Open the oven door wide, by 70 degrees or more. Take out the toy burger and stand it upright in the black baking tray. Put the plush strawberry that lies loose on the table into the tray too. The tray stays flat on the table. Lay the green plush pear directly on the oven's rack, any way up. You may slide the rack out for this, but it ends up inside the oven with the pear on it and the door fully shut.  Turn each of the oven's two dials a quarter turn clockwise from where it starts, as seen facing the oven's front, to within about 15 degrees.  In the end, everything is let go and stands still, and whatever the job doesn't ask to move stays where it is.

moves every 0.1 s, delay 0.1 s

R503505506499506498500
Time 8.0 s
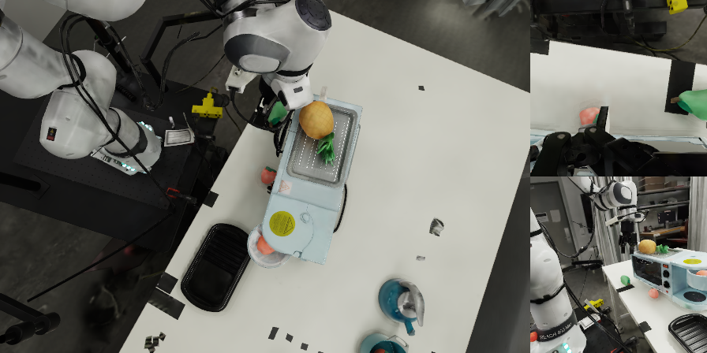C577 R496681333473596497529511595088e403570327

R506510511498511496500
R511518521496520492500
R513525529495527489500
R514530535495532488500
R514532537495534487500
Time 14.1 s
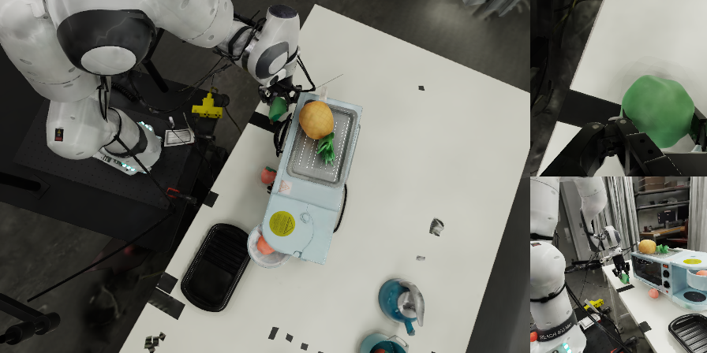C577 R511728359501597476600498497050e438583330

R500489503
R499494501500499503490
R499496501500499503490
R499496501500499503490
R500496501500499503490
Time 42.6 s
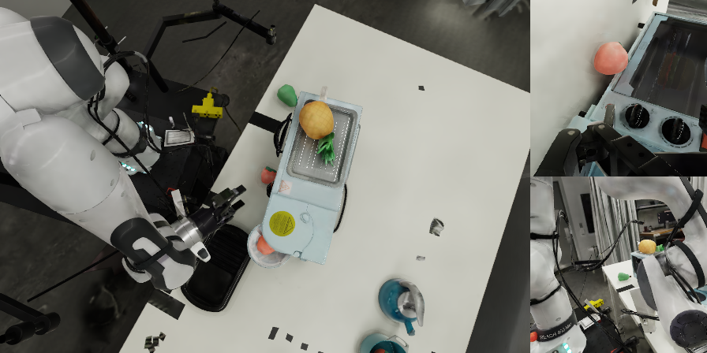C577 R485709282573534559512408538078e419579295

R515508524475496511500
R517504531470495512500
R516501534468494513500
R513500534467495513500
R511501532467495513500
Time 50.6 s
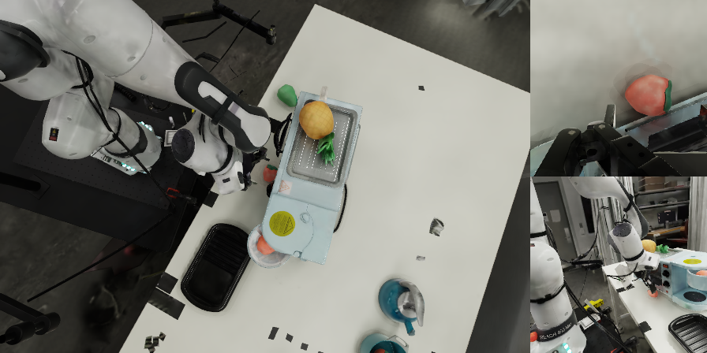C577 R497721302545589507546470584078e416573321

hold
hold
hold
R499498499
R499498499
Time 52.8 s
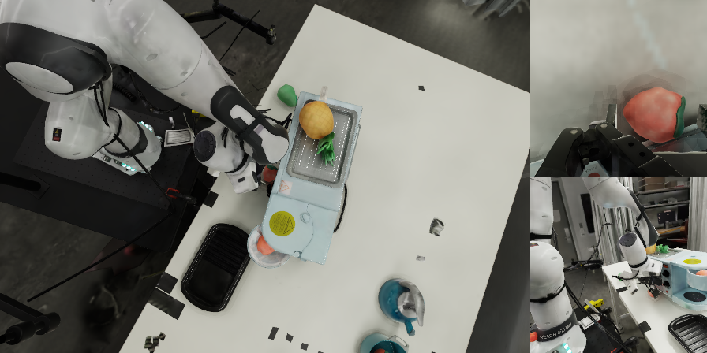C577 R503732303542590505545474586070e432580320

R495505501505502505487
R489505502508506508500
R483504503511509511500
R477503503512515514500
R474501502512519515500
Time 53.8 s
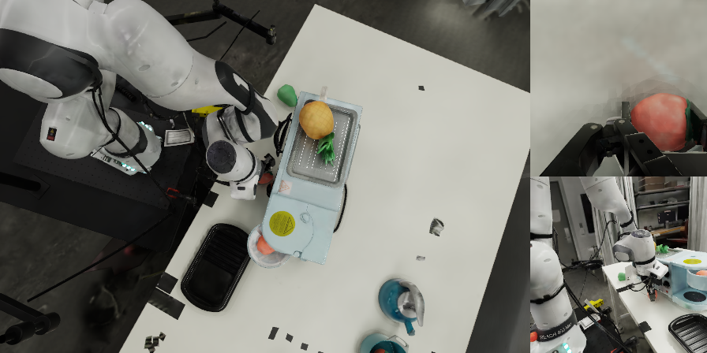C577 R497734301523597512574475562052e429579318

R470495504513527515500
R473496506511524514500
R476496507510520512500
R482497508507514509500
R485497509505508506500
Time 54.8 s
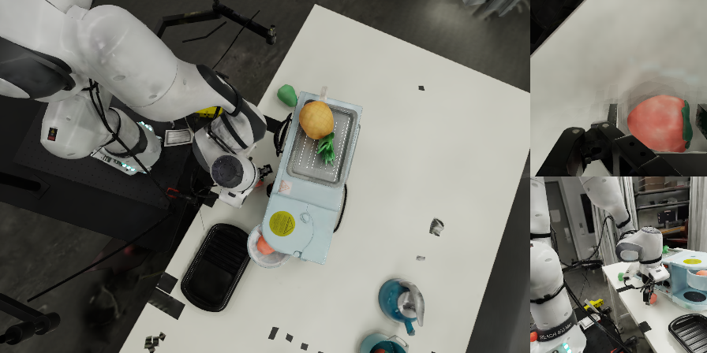C577 R490733300511597520593483532076e424576316

R488468500497479495500
R488472502496472493500
R486477502495467491500
R486484502493463491500
R486489502492461490500
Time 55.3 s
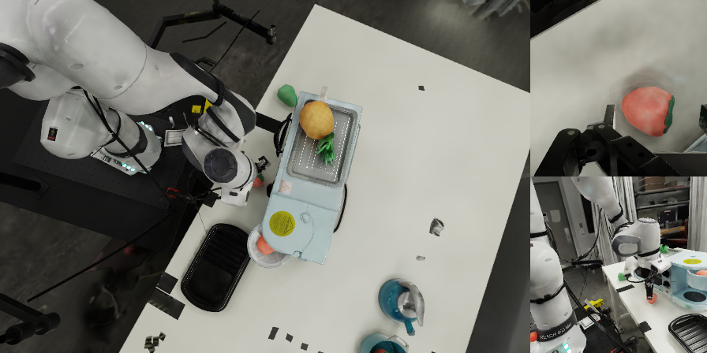C577 R489725299514598518578479559078e414573317

R488491501491460490500
R490492499491460489500
R492493499491460488500
R493493499491461488500
R493493499491461488500
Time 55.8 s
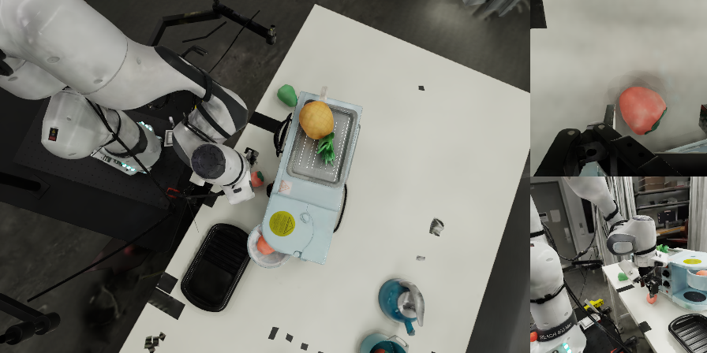C577 R487722300517597516536478591078e408571318

R493492499491462488500
R494493499492467489500
R494493499492472490500
R495495499494481493500
R496497499496489495500
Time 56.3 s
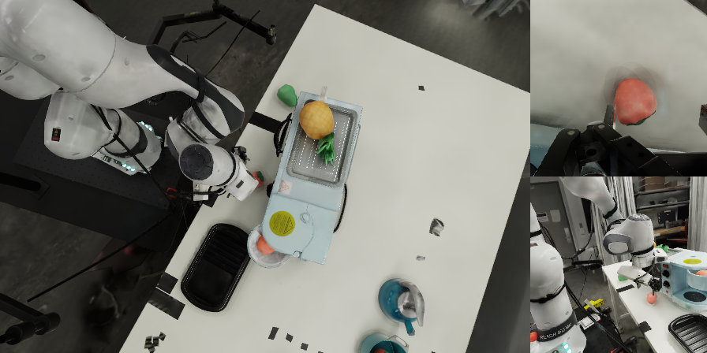C577 R486720300522596517493484599078e405571318

R496498499497495497500
R497498498498498498500
R497499498
R497499498
R497499498
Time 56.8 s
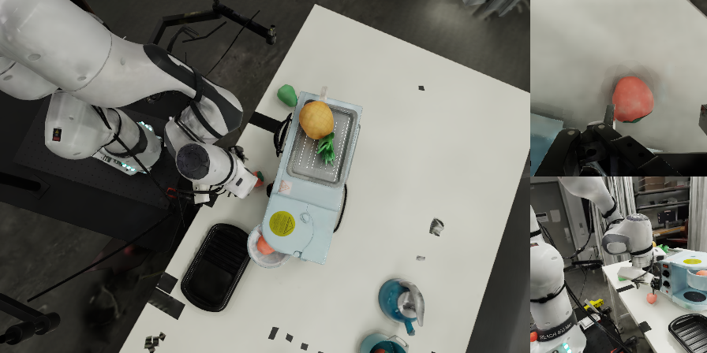C577 R485719300524596517486486598078e403571318

R498499499
hold
hold
hold
hold
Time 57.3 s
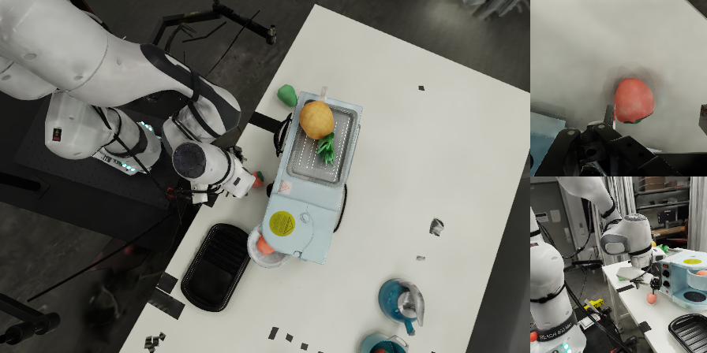C577 R485719299524596516486488598078e402571318

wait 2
R504504498497496499500
R508507495495493498500
R513515494493491498500
R515523493492490498500
R517531494493492500500
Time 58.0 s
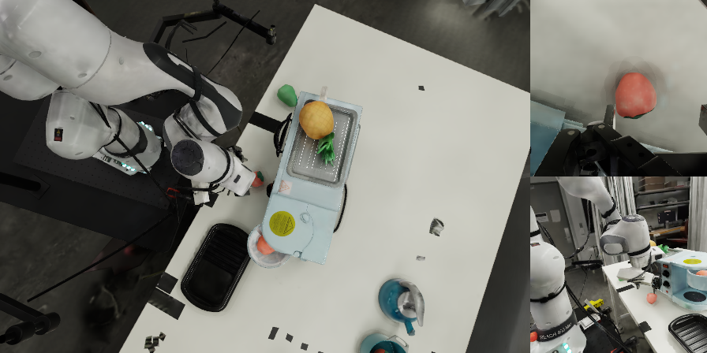C577 R486719299527595513479492598078e404571319

R519537494495495501500
R519538494496497502500
R519537495497498503500
R517530496498498503500
R515524498
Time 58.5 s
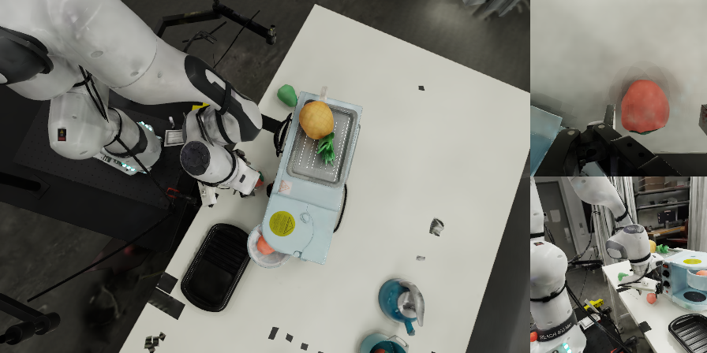C577 R489728299528595511474497597078e418574320

R513517499
R511511499
R510508499
R509506500
R508506500500500500460
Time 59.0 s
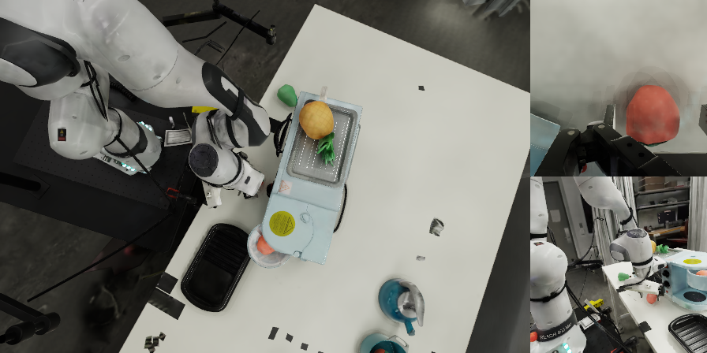C577 R490732298526596510474497596078e425576321

R508506500500500500460
R507506499500500500460
R505505498500500501460
R502503497500500501460
R500501497500501500460
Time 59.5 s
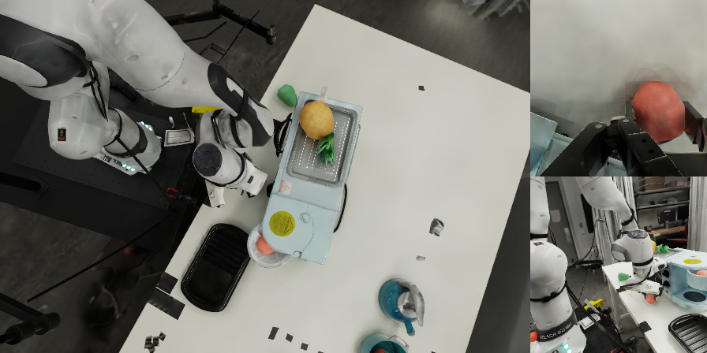C577 R492733299526596510473497596043e427577321

R499500498500500500460
R498499499500500500460
R498499500500500500460
hold
hold
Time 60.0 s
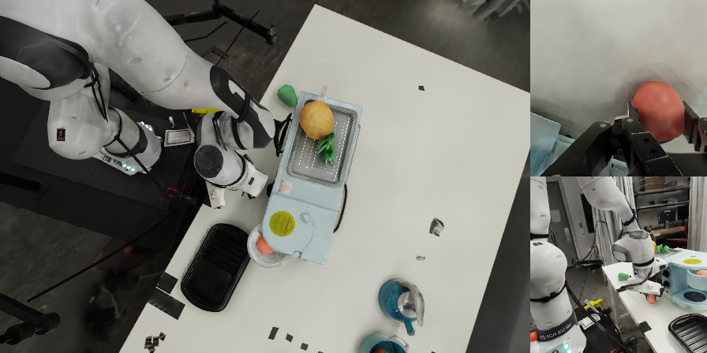C577 R493733298526596510474497597041e427577320

hold
R499499501
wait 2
R497493500
R495488500
R490476499
R486465498
R483459498502502499490
R481457500502503498490
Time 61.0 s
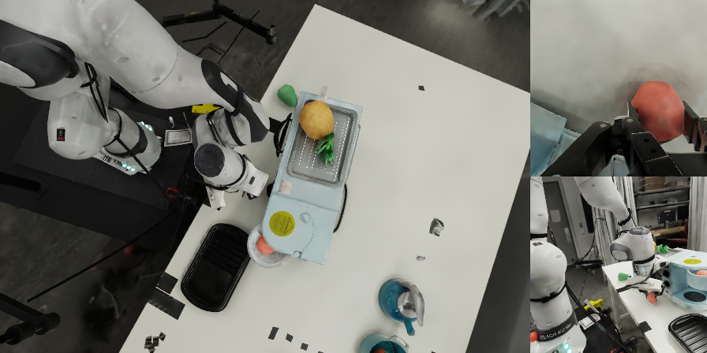C577 R491730296524597508471499596041e423576320

R484467502503503498490
R486478505503503498490
R490487507504503499490
R492494507504503500490
R495497505504503500490
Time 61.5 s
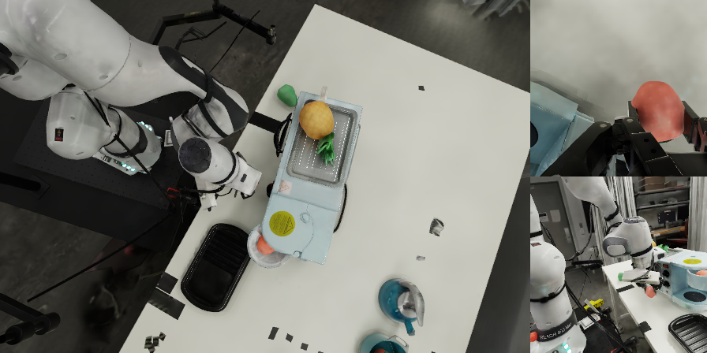C577 R488721295526596507472500596041e409572319

R496497505503502500490
R497497505503502500490
R498497505
R499497504
R500499503
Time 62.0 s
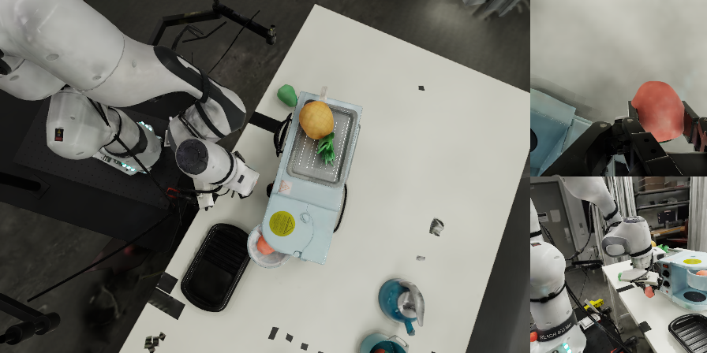C577 R487720296526596509474498597041e407571318

R501500502
hold
hold
hold
hold
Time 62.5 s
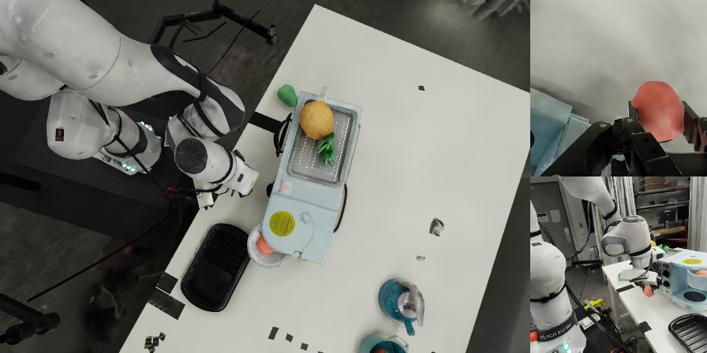C577 R487720297527596510474497596041e406571318

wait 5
R496501484500504502490
R491500470500508503490
R483499447501513504490
R477498430501517506490
R473497420503520506490
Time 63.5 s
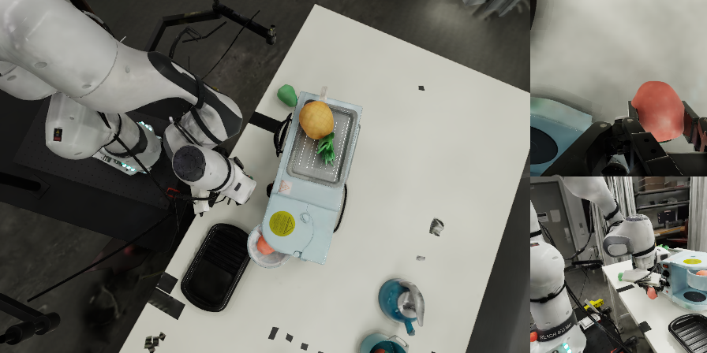C577 R484720288525597507482497598041e405571317

R473495415503522506490
R474495414504522506490
R475496414504522507490
R478502422503520507490
R481509430503518507490
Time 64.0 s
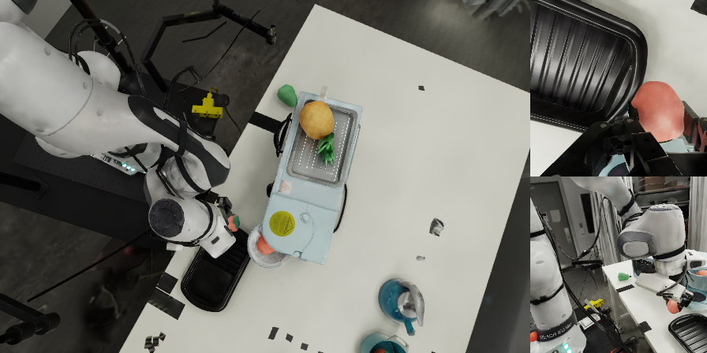C577 R473718258521598504510493599041e404572312

R488517450502512506490
R493523467502507505490
R499520482502504504490
R502514490502501503490
R504507493
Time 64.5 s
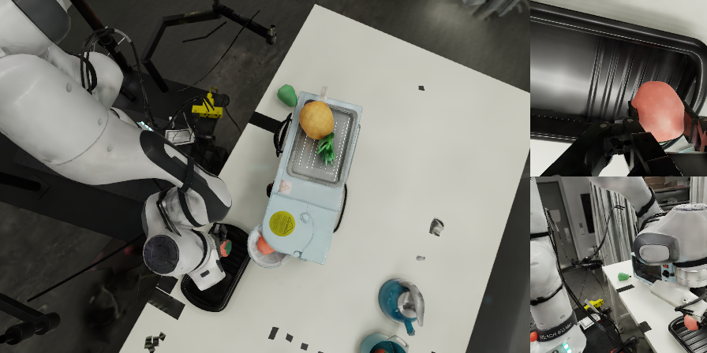C577 R468722244516599503525493597040e412574306

R505503496
R505501497
R504500498
R503501498
R501501498
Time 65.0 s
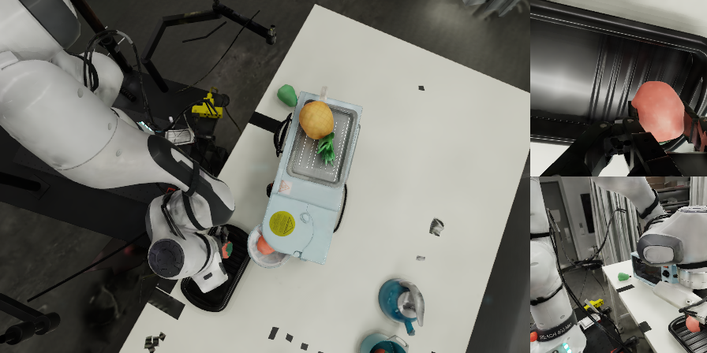C577 R469723243515599504525492597040e415575305

R500501498
hold
hold
hold
hold
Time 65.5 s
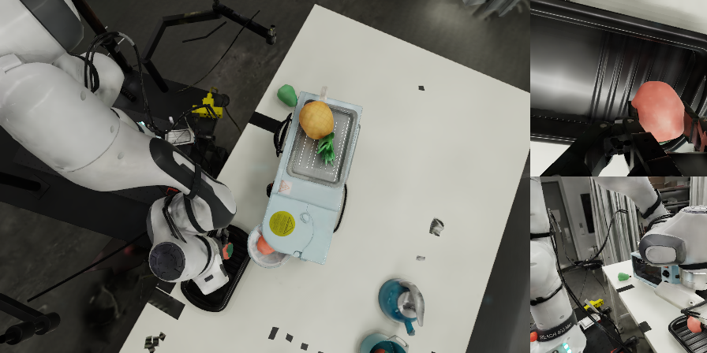C577 R469723242515599505524492597040e415575305

hold
R500504501
R500509500
R500515499
R500520497
R500522495
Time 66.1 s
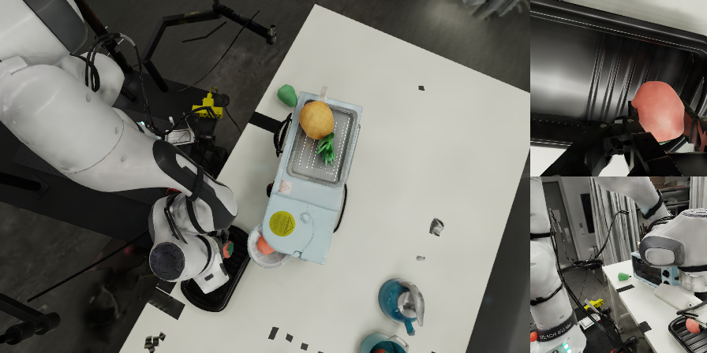C577 R469725243516599506524490597040e417576304

R500522493
R499518492497500501490
R499514492496500501490
R499508492496501500490
R499504493496501500490
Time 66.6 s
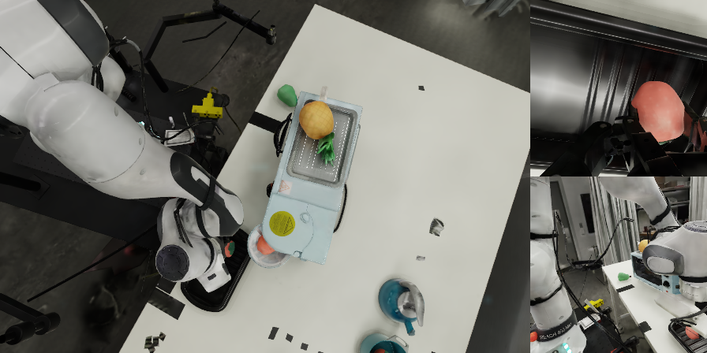C577 R470732243516598508523489597040e423579301

R499501493496501500490
R499500493496500500490
R499500494497500500530
R498501494497500501530
R498501495497500501530
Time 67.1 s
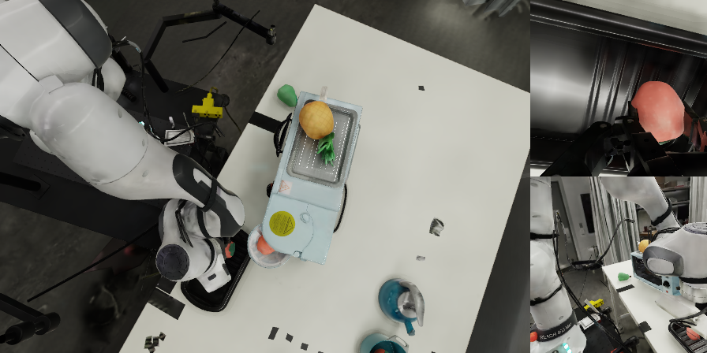C577 R470732243516598506523490597044e423579301

R498501497498500501522
R499501499499500501513
hold
hold
hold
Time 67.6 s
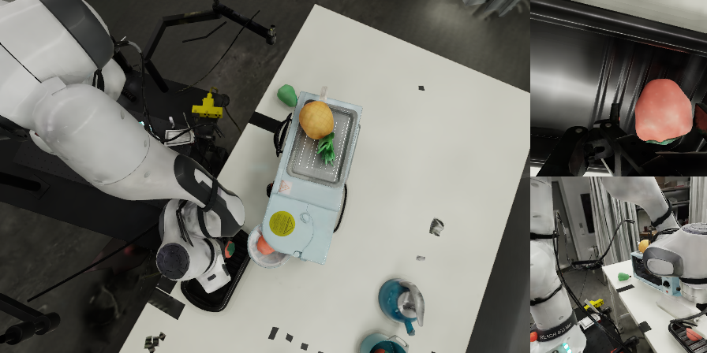C577 R469732241516599504524492597070e424579301

hold
R498489501
R497479501
R497463507499500501500
R497449515498500501500
R501443539496496503490
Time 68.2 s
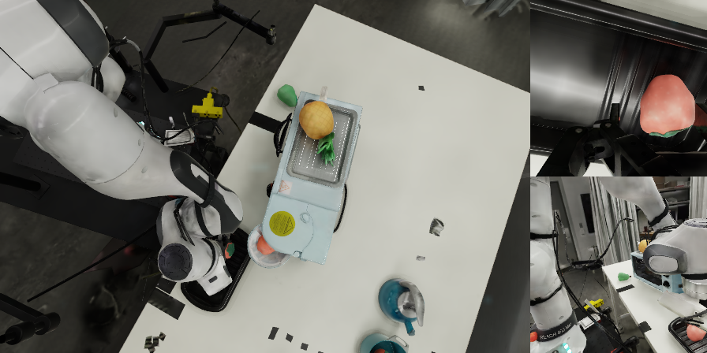C577 R469729239512599501522496598070e420578302

R504442561495493504490
R506446580493491507492
R506449590491490509500
R505452591488489510500
R503453586486488511500
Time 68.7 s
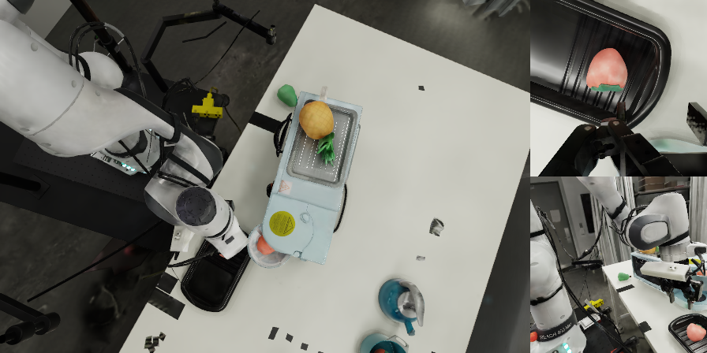C577 R475712258503600491508509599060e401571314

R502456578485486510500
R502458572484484509500
R504463564483480505500
R505467558482476501500
R506471553481473498500
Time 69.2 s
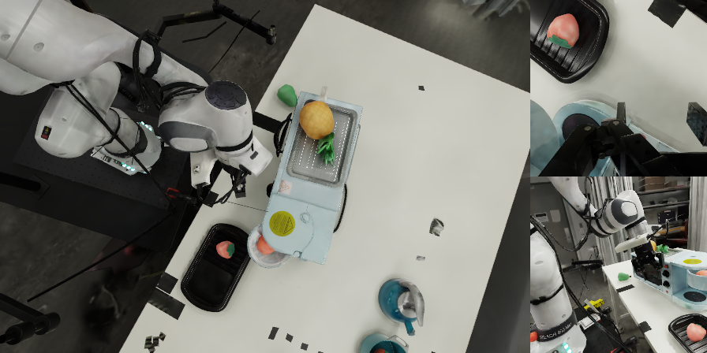C577 R482698288499596472481528594060e385570327

R507473550481471497500
R508473548480470497500
R510473547481469496500
R512473547481469495500
R513473547481468495500
